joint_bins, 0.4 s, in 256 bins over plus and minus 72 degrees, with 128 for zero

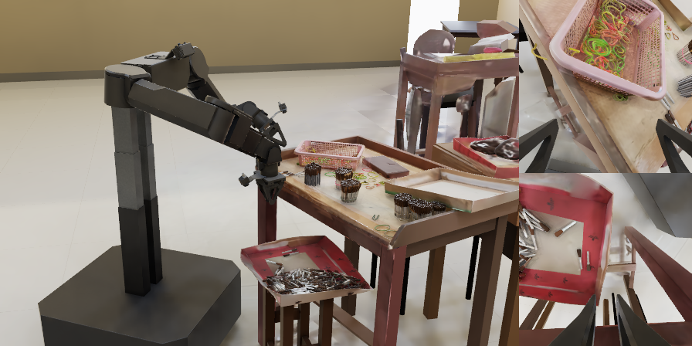R joints -82 20 116 -95 84 27 -56, 415 -49 -44, 3 4 -100, -75 66 1, 20. L joints 17 -36 -43 136 22 80 -67, 368 224 65, 78 -3 -63, 27 -89 37, 99. Camera 998 -1725 695, -33 88 -34, 94 35 0

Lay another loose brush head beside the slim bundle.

138 126 128 140 135 122 131 52 128 128 128 128 128 128 128 252
